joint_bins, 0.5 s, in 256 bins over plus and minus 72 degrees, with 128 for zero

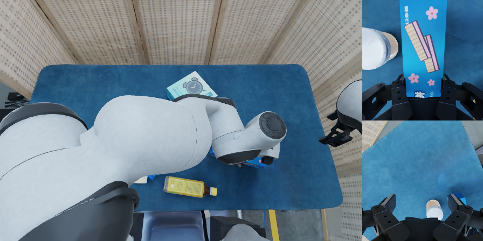R joints -15 -21 -13 -142 -5 122 50, 375 -451 278, 0 0 -100, -87 49 0, 85. L joints -17 24 -37 -124 24 143 -14, 326 -216 95, 1 -2 -100, -98 22 -2, 46. Camera 154 5 838, 37 0 -93, 5 -100 2

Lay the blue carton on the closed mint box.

128 128 128 128 128 128 128 255 140 123 126 132 121 121 158 137
